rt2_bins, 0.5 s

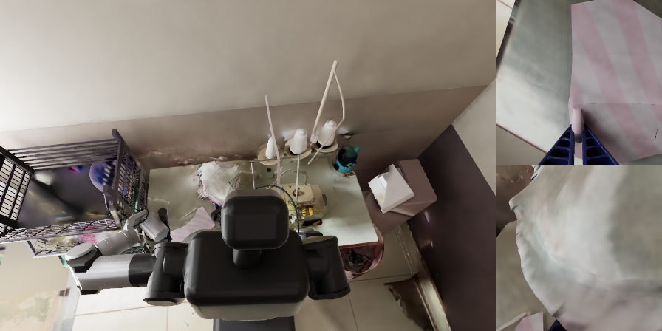R 382 149 34, 82 48 -31, 31 -83 -47, 0. L 159 399 21, -10 18 -98, 55 -81 -20, 9. Camera -144 -13 1303, 50 -1 -87, -4 -100 -2

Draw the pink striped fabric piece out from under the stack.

0 128 128 128 128 128 128 255 126 134 128 130 128 126 255
